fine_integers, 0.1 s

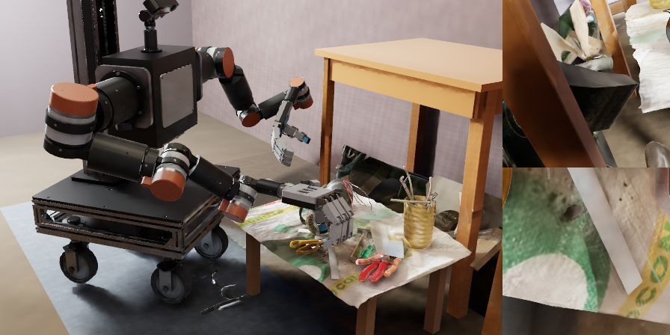R 667 -204 83, 13 -7 -99, -63 77 -14, 54, tips -100 -58 141, -112 -129 142, -81 -141 138, -56 -158 135. L 399 485 125, 94 3 -33, 2 -100 -2, 145, tips -104 35 147, -157 205 127, -127 222 126, -95 235 127. Camera 991 -1738 854, -32 88 -34, 94 34 0
66731,-20354,8252,-10272,28585,-1757,5409,-10035,-5762,14091,-11155,-12935,14244,-8146,-14055,13755,-5583,-15834,13517,39903,48452,12495,-25385,-70,-18026,14452,-10444,3549,14715,-15698,20475,12694,-12690,22163,12621,-9462,23453,12664

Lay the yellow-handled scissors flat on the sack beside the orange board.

66737,-20367,8252,-10263,28581,-1773,5843,-9961,-5732,14108,-11190,-12987,14257,-8121,-14016,13742,-5546,-15771,13496,39904,48452,12496,-25384,-71,-18026,14449,-10446,3549,14715,-15698,20475,12694,-12686,22158,12625,-9461,23450,12665
